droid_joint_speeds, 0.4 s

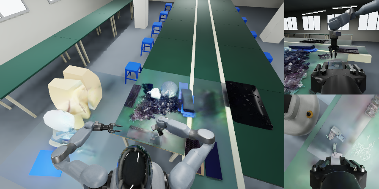R joints 17 44 -71 97 -1 -33 -66, 439 -192 39, 1 -3 -100, 95 32 1, 27. L joints 7 -27 50 -70 -71 -27 77, 440 190 184, 1 -99 -17, -100 -1 -1, 43. Camera -45 -37 1284, 64 2 -77, 1 -100 -2

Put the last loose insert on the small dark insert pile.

[-0.10, 0.04, 0.04, -0.07, 0.06, -0.06, 0.07, 0.75, 0.00, 0.00, 0.00, 0.00, 0.00, 0.00, 0.00, 0.59]
